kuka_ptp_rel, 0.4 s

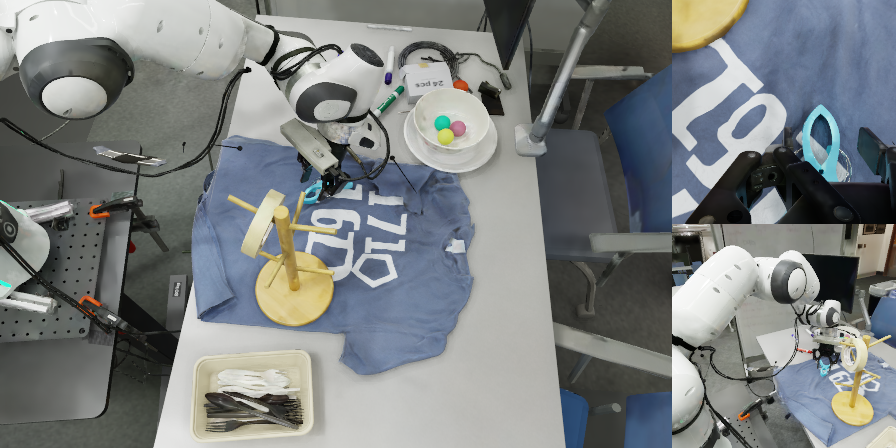R joints 16 56 1 -80 -9 115 -14, 596 146 41, -32 -23 -92, -58 81 0, 59. Camera 597 -419 997, 4 44 -90, 100 -7 1

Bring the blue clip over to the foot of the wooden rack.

PTP_REL {A1 -0.26, A2 0.59, A3 0.04, A4 -0.52, A5 0.07, A6 1.00, A7 0.31}
GRIP(58.0)
